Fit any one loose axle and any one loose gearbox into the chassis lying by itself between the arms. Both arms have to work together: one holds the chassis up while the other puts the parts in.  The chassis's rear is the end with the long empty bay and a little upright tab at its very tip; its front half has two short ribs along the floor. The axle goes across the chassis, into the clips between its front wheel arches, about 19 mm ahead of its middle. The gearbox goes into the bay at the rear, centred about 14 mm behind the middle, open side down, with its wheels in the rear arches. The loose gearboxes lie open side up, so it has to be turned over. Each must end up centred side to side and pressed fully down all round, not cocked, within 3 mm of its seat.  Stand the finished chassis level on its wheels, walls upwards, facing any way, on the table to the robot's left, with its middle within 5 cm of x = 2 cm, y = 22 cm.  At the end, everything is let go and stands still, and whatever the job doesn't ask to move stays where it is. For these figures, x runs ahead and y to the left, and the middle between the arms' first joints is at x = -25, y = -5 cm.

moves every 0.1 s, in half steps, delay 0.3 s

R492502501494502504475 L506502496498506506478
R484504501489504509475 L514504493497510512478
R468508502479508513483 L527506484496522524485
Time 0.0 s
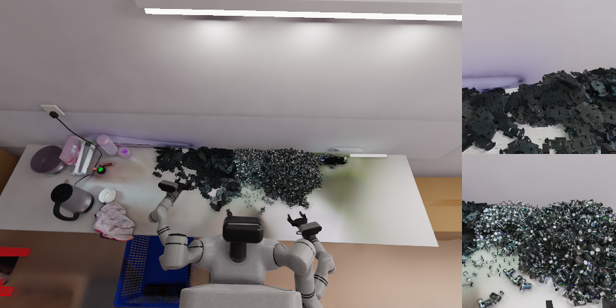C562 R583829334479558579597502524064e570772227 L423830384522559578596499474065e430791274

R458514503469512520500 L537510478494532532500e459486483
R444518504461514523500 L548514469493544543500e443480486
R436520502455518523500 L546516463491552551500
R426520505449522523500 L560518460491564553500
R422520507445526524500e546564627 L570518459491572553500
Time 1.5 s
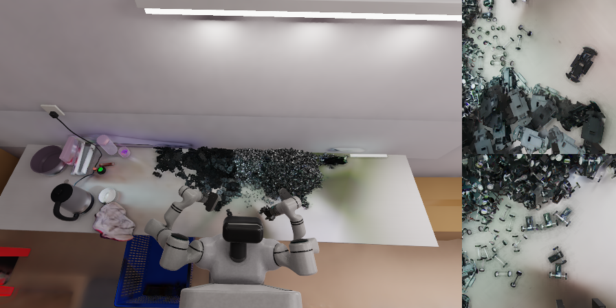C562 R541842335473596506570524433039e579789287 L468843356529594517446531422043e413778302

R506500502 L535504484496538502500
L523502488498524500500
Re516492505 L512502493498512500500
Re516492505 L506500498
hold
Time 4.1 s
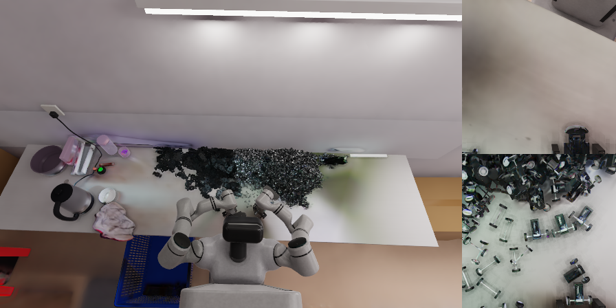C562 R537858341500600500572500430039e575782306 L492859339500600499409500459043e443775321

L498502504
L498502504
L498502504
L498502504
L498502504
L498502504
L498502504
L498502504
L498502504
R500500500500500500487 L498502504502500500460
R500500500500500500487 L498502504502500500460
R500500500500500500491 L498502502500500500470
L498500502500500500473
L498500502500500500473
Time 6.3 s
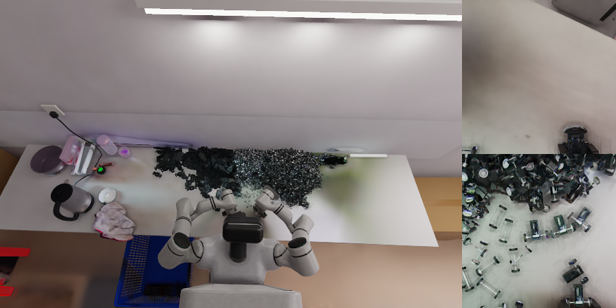C562 R537858341500600500572500430028e576782306 L491859340500600500409500459028e442775321

R487462485504480528500e559490476 L510458497494458470490e433500486
R485466483506478538500 L508458499488446463490
R481466479509474544500 L512458499481438457490
R478464475513472549500 L514456497473430454490
R474460474515470553500 L518452495465428450490
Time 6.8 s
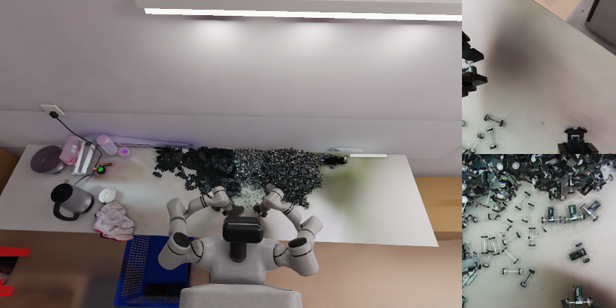C562 R533845338480598501580517442028e585780303 L494847340519598499425514435028e432774319

R474458472520472557500 L520446495454428447490
R472456472524474559500 L522444497446428443490
R470456470526478558500 L522442497436434444490
R468454470528480558500 L524440494430440442490
R468454472528484558500 L526438494428450445490
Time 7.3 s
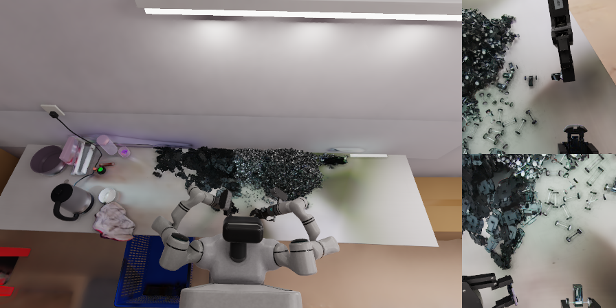C562 R525835332437577503574562475028e597780284 L499834340561579497486507401028e420781302

R468454472530486558500 L524442494426458445490
R468456474529488552500 L522442497427468449490
R469458478527492548500 L522444497429476453490
R471462482525496542500 L520448499437486458490
R473466486520498537500 L518454499445490461490
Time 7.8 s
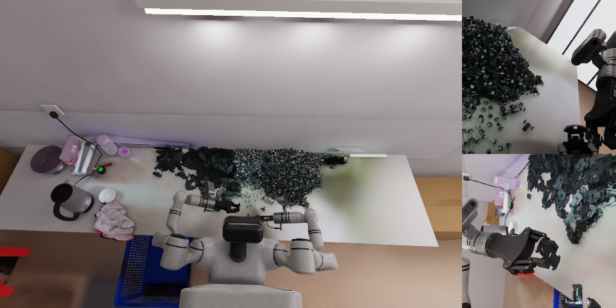C562 R517823325407535504535593511028e593784270 L504820339592538496520442421028e421787291

R468472494516498527500 L514462501458496471490
R460478503511498521500 L512470499466498476490e503496518
R458484509507498512500 L508480501483500485490e495494512
R459490513 L500492502494500494490
R469496512e500500506 L500494502
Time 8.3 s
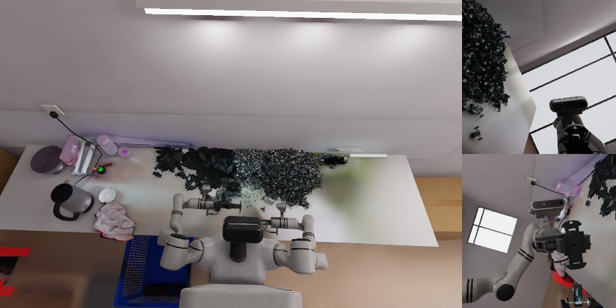C562 R510816321400504505505595531028e585788271 L508810339600505496503408462028e426788293

R476498508e508498505 L502494500
R490498507 L502496500
R496498502 L500496502
hold
hold
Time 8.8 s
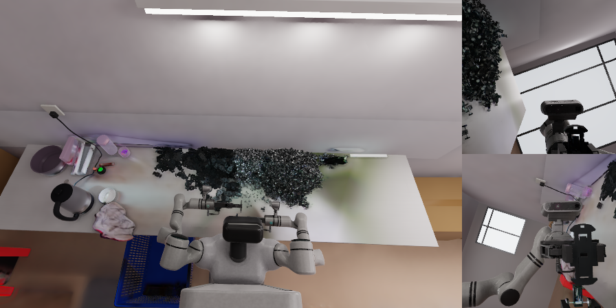C562 R502814323400500504502594533028e583789274 L508809339600500496499406467028e426787295

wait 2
R502498504500502500500
R503498508
R505496516502504500500
R505496520502506500500
R504492524
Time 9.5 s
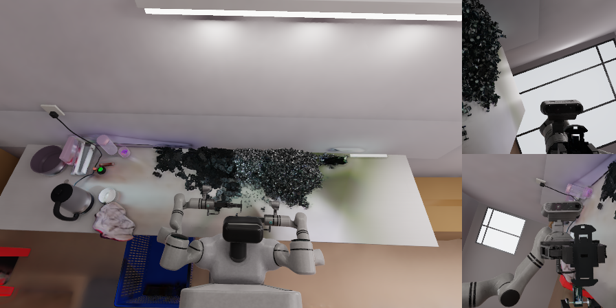C562 R502813324400500504502594533028e583789274 L508808339600500496498406467028e426787295

R502492526e517492519
R502492526e520492523
R504494524
R501496516
R501498512
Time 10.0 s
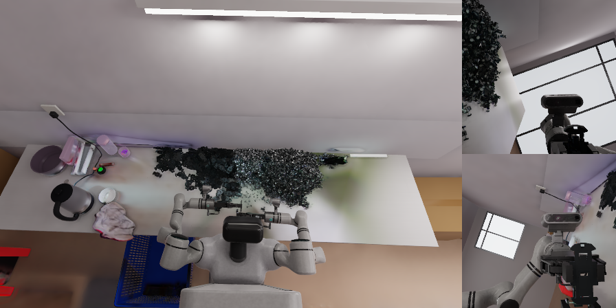C562 R503812329400500507503594534028e584789276 L508808339600500495498406467028e426787295

R503500508
R502502504
hold
hold
hold
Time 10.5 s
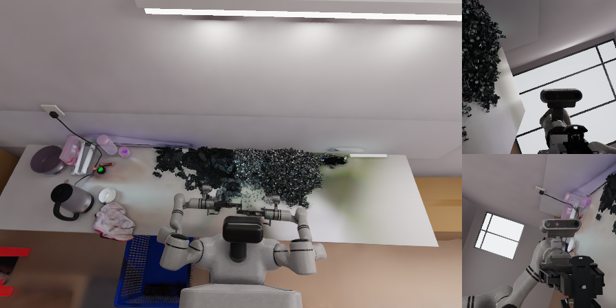C562 R503811332400500507503594534028e585788279 L508808339600500496498406467028e426787295

hold
R500500502
R500498504
R504498504
R506498504
R510500501
R512500499
R512500499
R512500499
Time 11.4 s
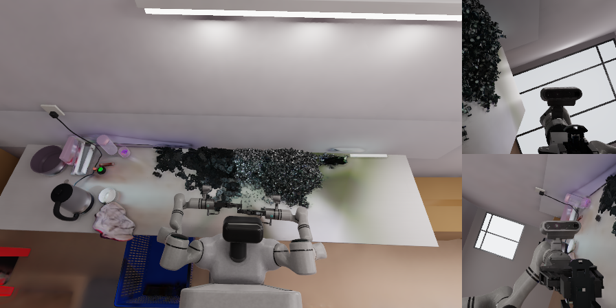C562 R504811333400500507503594534028e586788280 L508808339600500496498406467028e426787295

R510500499e514492503
R510502499e514492503
R506502500
hold
hold
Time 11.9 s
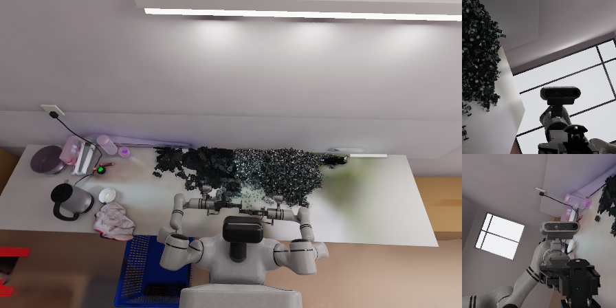C562 R506811333400500507503594534028e588787280 L508809339600500495498406467028e426787295

hold
L500500500500500500514
L500500500500500500509
L500500500500500500507
hold
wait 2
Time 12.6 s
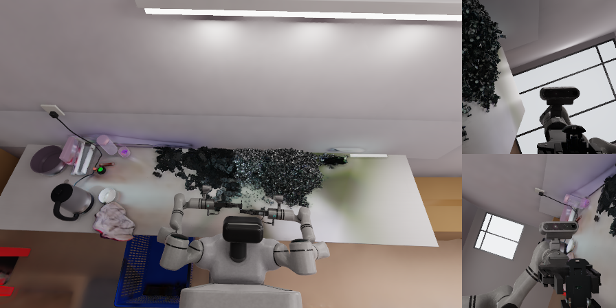C562 R507811333400500507503594534028e589786281 L508808339600500496498406467037e426787295

hold
hold
L506500500
L510500499
L508500499
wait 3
L502500500500500500464
L500500500500500500464
L500500498500500500473
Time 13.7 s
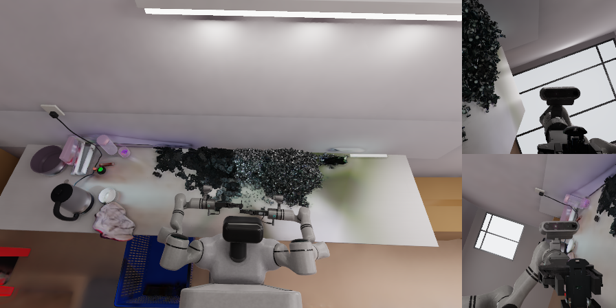C562 R507811333400500507503594534028e589786281 L509808339600500495498406467037e426787295

L500500498500500500473
L500500500500500500473
hold
hold
hold
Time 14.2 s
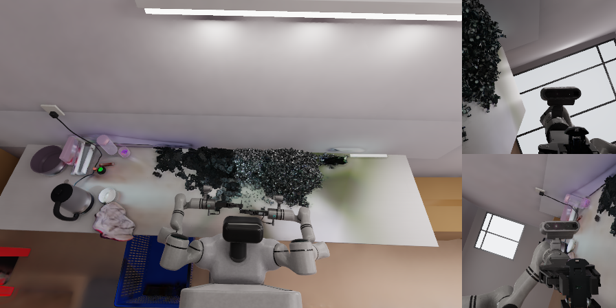C562 R507811333400500507503594534028e589786281 L509809339600500496499406467028e426787295

hold
R500500500500500500512
R500500500500500500512
R500500500500500500508
hold
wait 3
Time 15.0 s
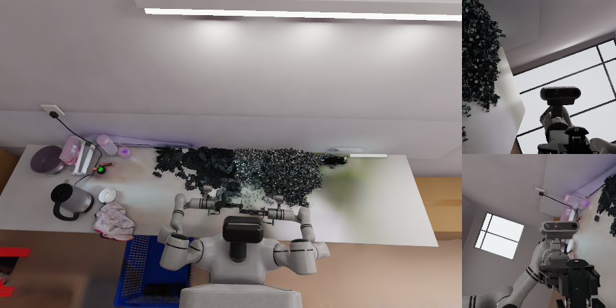C562 R507811333400500507503594534039e589786281 L509809339600500495499406467028e426787295

R504500500
R506500500
R522500499 L500500498
R538500498500500498500 L500502496
R542514505501500482500 L496510472
R539528512500500468500 L495518448
R535548520501500450500 L492522442e483506449
R533562522500498436500 L492518446e481502455
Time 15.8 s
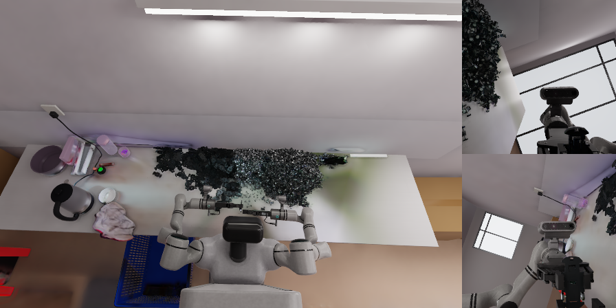C562 R512812333400503507505594534039e591785281 L509809338600500496498406467028e426788294

R536570528501496424500 L492510474
R538576532501496418500 L495504492
R538574536503494418500
R539572538503492420500
R535560538503492428500
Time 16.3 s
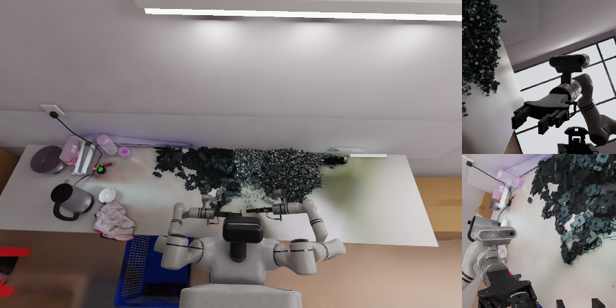C562 R520827337416553505552580530039e602776284 L508813327600500495498406467028e423789284

R528552532504490436500 Le486494503
R516536523503492456500 Le484494503
R507522516502494472500
R504510506499498486500
hold
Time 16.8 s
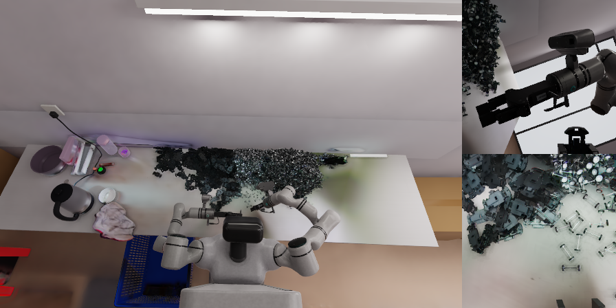C562 R529843344461592502588537530039e601765308 L508812327600500495498406467028e423788284

hold
hold
hold
hold
hold
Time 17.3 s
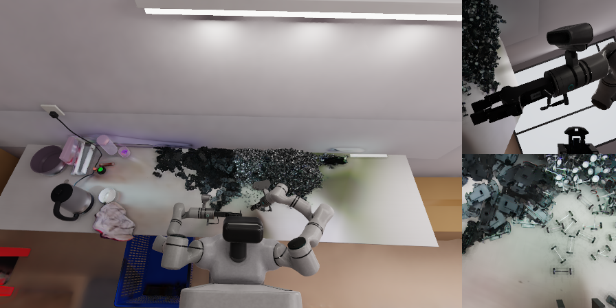C562 R530846346473596502591525533039e595765314 L508812327600500496498406467028e422788285

R490506507500500494500
R485514515499500488500
R471524524501498478500
R464532530500498470500
R456536531500496472500
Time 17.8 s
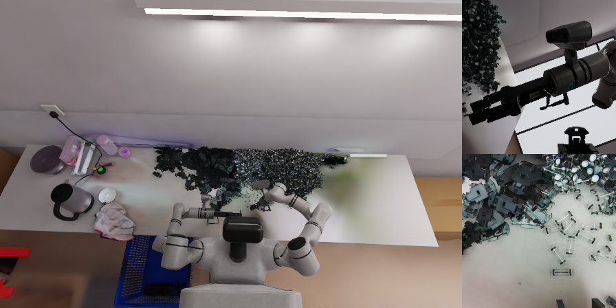C562 R529847347476597501592523532039e591765316 L508813327600500496499406467028e422788285

R460538527500496474500
R475534514499496484500
R484526505500496494500
R498518502
R498512502
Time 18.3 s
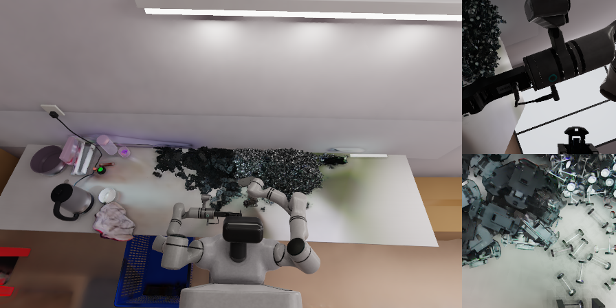C562 R522856354498600500595502532039e569764327 L508813327600500496499406467028e422788285

R500506502
hold
hold
hold
R500502502500500500487
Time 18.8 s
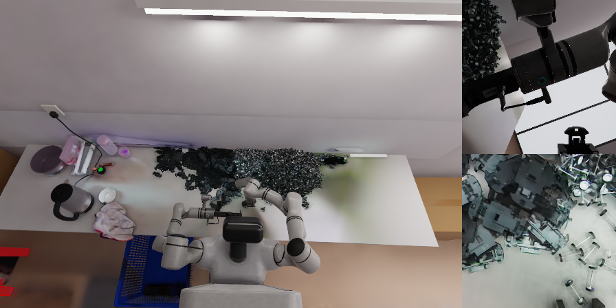C562 R521859354500600500595500533039e564765327 L508813327600500496499406467028e422788285

R500500500500500500487
R500500500500500500491
hold
R502486500
R500472500
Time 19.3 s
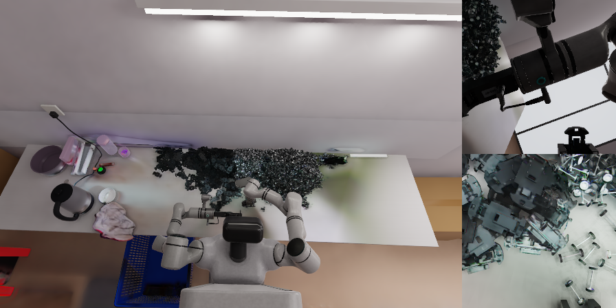C562 R521859354500600500595500533028e564765327 L508813327600500496499406467028e422788285

R496448498501500514500
R494430494502500528500 Le488494505
R501430492501504544500 Le486494505
R501436488502504554500
R503436484500506566500
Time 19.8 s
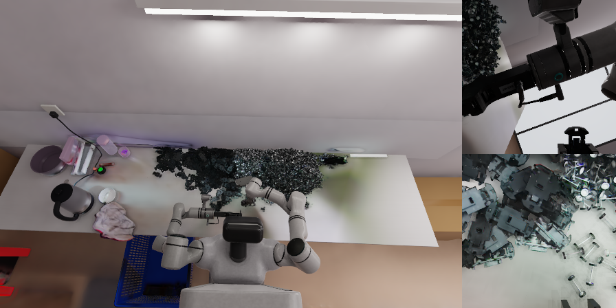C562 R519851354492600500594507534028e571764325 L508813327600500495498406467028e421788285

R497432480501506574500
R499428478499508580500
R492424474497508584500
R492426476495508582500
R486424475493504581500
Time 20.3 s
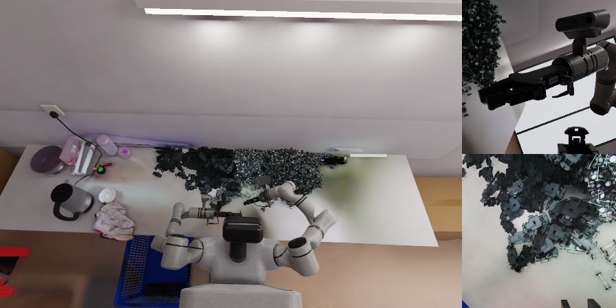C562 R517835351445584502579550535028e597768310 L508813327600500495499406467028e420787285

R483428479495504572500
R481434481496502566500
R473450480497500552500 Le490494505
R463462482496500538500 Le488494505
R457478485499500522500
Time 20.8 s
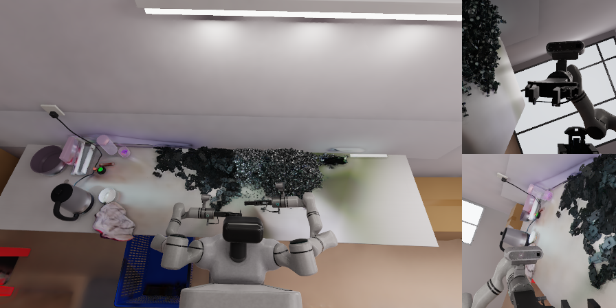C562 R514814345403523504523591534028e596780291 L508813327600500496499406467028e420787285

R457492489501500508500
R467500490
R478502493
R488502497
R496500498
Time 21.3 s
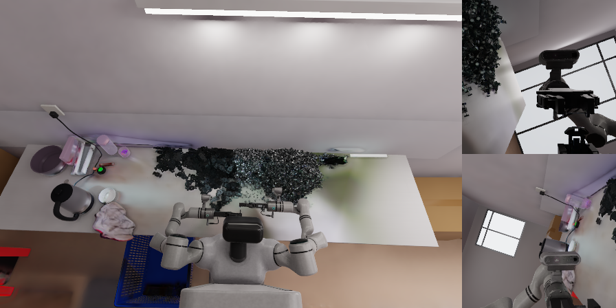C562 R506808341400501504502594533028e588785291 L508813327600500496499406467028e419787286

hold
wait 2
R498502496
R499502492
R499504486498498498500
R499506482
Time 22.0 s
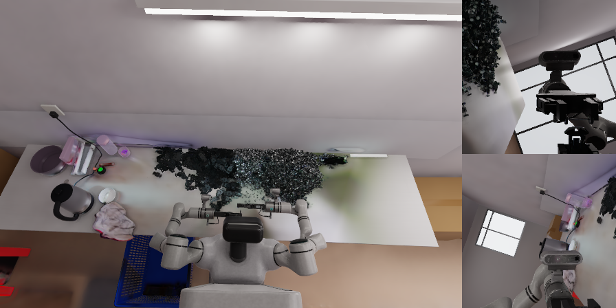C562 R503809340400500504502594533028e587786289 L508813327600500496499406467028e418786286

R501508482
R501508482
R499504486
R499504488
R500502494
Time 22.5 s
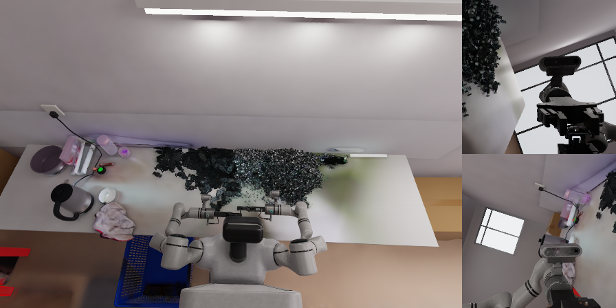C562 R503810336400501504502595533028e587786286 L508813327600500496499406467028e418786286

R500500496
hold
hold
hold
hold
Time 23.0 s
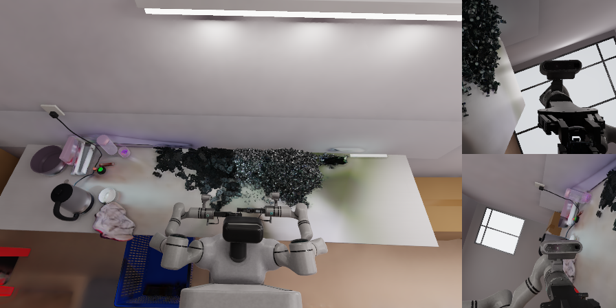C562 R503810334400501504502594533028e587786284 L508813327600500496499406467028e418786286

hold
R500500498
R504502496
R506502496
R510500497
R512500499
R514500501
R514498501
R510498501
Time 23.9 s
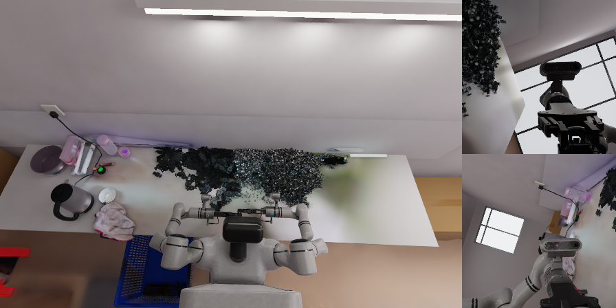C562 R504810333400501503502595532028e587786284 L508812327600500496499406467028e418786286

R508498501
R504498502
hold
hold
hold
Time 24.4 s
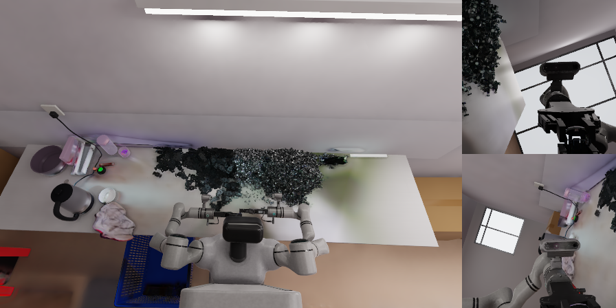C562 R507810333400501503502595532028e589786284 L508813327600500495499406467028e418786286

R502500500500500500510
R500500500500500500510
R500500500500500500507
hold
hold
hold
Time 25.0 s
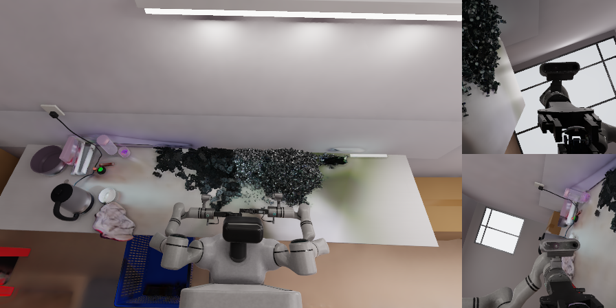C562 R507810334400501503503595532035e589786284 L508812327600500496499406467028e418786286

hold
R502500500 L498500500
R506500500 L496500500
R528500500 L482502501
R548498499 L470504502498500504490
R564500498 L454514507499500516490
R570500497 L445524512500500526490
R556500498 L431540519501500540490
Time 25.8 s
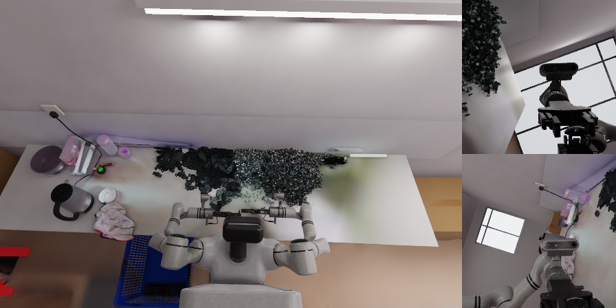C562 R509810333400501503502595532037e589785284 L507813327600500496498406467028e418786286

R540500499 L423548521499500550490
R522500499 L411558524500500562490
R508500499 L401564524502500568490
L392566531505500572490
L388568531503500574490
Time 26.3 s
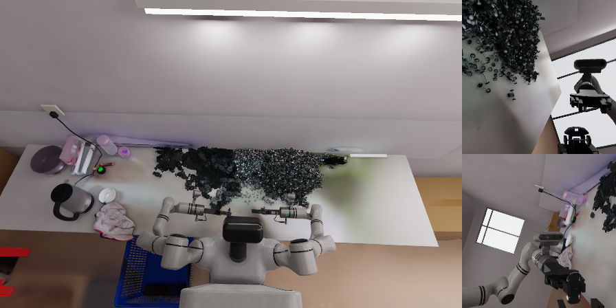C562 R524810333400501503502595532037e595782287 L490821332595532495529409469028e405777287

L388566533503500576490
L388564535503500576490
L394558537505502570490e508470562
L402554534506504566490e524488561
L417550525504502558490
